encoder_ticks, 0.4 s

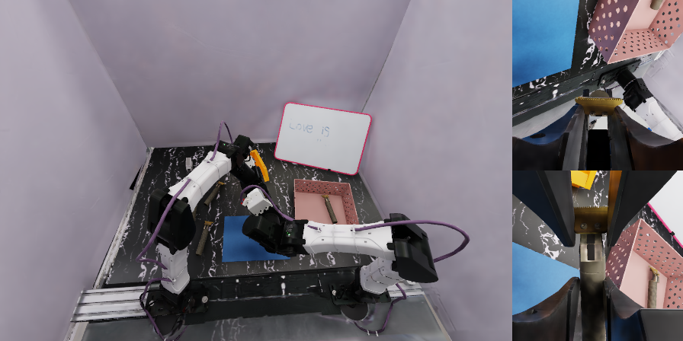R joints 72 92 62 -21 62 8, 248 -18 168, 93 1 -36, 23 -78 58, 22. L joints -31 111 104 -67 32 -46, 290 11 190, -4 -58 -82, 22 -80 56, 25. Camera -124 68 826, 64 -4 -76, -5 -100 1
2868,3090,2756,1812,2753,2142,22,1700,3307,3231,1286,2407,1520,25

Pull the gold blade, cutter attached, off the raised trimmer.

2857,3072,2676,1873,2749,2131,0,1725,3293,3272,1221,2411,1547,0
